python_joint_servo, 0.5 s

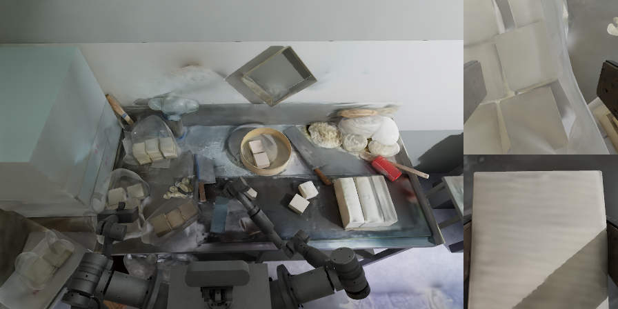R joints 138 -116 -100 -77 -21 110 76, 472 -133 66, 36 -34 -87, -70 -72 0, 73. L joints 94 111 -87 -136 6 95 -13, 365 454 148, 54 2 -84, 2 -100 -1, 78. Camera -99 -24 1400, 52 -2 -85, -2 -100 1
right.servo_j([2.417, -2.028, -1.743, -1.339, -0.365, 1.914, 1.321])
right.gripper.move(0.073)
left.servo_j([1.639, 1.940, -1.518, -2.366, 0.110, 1.654, -0.220])
left.gripper.move(0.078)

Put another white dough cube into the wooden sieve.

right.servo_j([2.474, -2.021, -1.715, -1.375, -0.365, 1.993, 1.282])
right.gripper.move(0.072)
